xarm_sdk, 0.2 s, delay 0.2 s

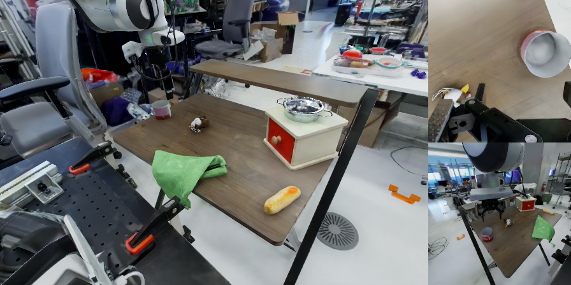R 621 304 100, 2 0 -100, 35 94 1, 88. Camera 256 -353 408, 53 61 -59, 73 -68 -6
arm.set_servo_cartesian([620.5, 303.6, 99.8, 179.5, 1.1, 159.6])
arm.set_gripper_position(850)

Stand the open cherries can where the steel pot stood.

arm.set_servo_cartesian([613.3, 336.4, 99.8, 180.4, 0.1, 159.6])
arm.set_gripper_position(848)
